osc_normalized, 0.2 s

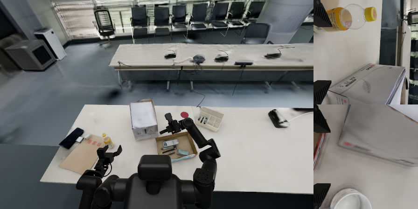R 513 -80 107, 32 33 -89, 46 -87 -16, 97. L 356 353 148, 88 -3 -48, -1 -100 4, 100. Camera -106 -34 1166, 67 3 -74, 1 -100 -3

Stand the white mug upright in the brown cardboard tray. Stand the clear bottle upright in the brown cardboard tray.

[0.236, -0.249, 0.001, -0.123, 0.006, 0.110, -0.93, -0.033, 0.193, 0.067, 0.012, 0.086, 0.058, -0.83]
